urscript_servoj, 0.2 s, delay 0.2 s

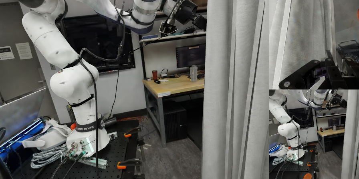R joints -5 -26 9 -138 -39 149 59, 562 4 494, 67 -33 -67, 43 90 -1, 15. Camera 306 -537 478, -12 95 -29, 99 9 -14
servoj([-0.0839, -0.4516, 0.1651, -2.4109, -0.6875, 2.6041, 1.0235])
rq_move(213)

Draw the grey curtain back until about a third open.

servoj([-0.0340, -0.4722, 0.3136, -2.3878, -0.6735, 2.4894, 1.1631])
rq_move(255)
